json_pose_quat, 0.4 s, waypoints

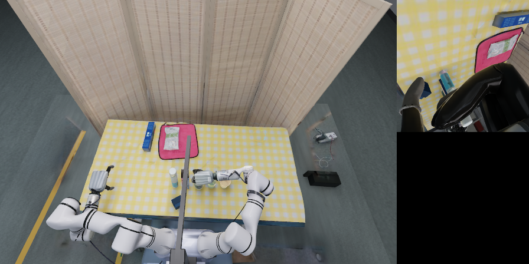R 380 -38 180, 44 24 -87, -47 88 0, 45, tips -15 95 124, -25 132 136, -30 87 92, -42 91 72, -59 88 68. L 297 436 273, 46 -44 -77, 88 10 47, 99, tips 11 66 139, 22 155 138, 32 82 94, 39 80 74, 53 87 60. Camera -103 -29 1418, 54 1 -84, 6 -100 3
{"right": {"position": [0.380, -0.038, 0.180], "rotation": [0.251, -0.234, 0.937, 0.065], "gripper": 0.045, "thumb": [-0.015, 0.095, 0.124], "index": [-0.025, 0.132, 0.136], "middle": [-0.030, 0.087, 0.092], "ring": [-0.042, 0.091, 0.072], "little": [-0.059, 0.088, 0.068]}, "left": {"position": [0.297, 0.436, 0.273], "rotation": [0.342, 0.669, 0.659, 0.010], "gripper": 0.099, "thumb": [0.011, 0.066, 0.139], "index": [0.022, 0.155, 0.138], "middle": [0.032, 0.082, 0.094], "ring": [0.039, 0.080, 0.074], "little": [0.053, 0.087, 0.060]}}

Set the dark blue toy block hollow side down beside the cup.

{"right": {"position": [0.368, -0.043, 0.199], "rotation": [0.249, -0.235, 0.937, 0.063], "gripper": 0.052, "thumb": [-0.015, 0.095, 0.123]}, "left": {"rotation": [0.342, 0.669, 0.659, 0.009], "gripper": 0.103, "middle": [0.032, 0.081, 0.094]}}
